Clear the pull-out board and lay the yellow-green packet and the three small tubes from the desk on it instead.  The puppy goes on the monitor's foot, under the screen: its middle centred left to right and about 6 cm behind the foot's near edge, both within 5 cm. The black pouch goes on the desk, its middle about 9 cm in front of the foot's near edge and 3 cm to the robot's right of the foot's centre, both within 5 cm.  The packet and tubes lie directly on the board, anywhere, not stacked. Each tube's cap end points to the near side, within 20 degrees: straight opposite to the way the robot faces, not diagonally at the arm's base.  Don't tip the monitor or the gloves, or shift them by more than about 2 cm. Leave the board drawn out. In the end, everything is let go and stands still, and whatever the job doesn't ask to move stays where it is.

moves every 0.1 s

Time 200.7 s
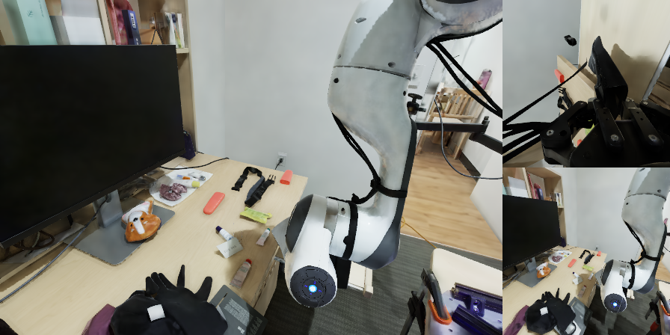C528 R543626391517548586490587453022e566480343

R509479497504501498490
R508483498504501498490
R507483499504501499490
R505483500504501499490
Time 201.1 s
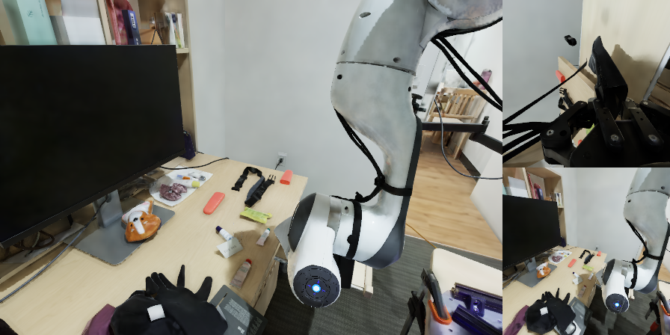C528 R545625391518548586490588453022e566478342

R504485501504501499490
R502490501
R501495501
hold
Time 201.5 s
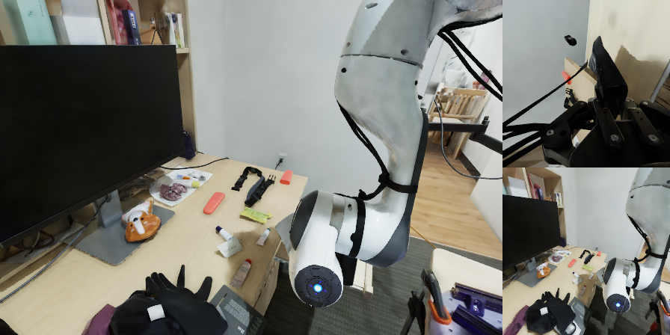C528 R546621391519545587491589456022e567476341

R500502501
R499503501
R499503500
R499503500
R499503500
R499503500
R499503500
R499503500
R499503500
R490482504500498500490
R481461507
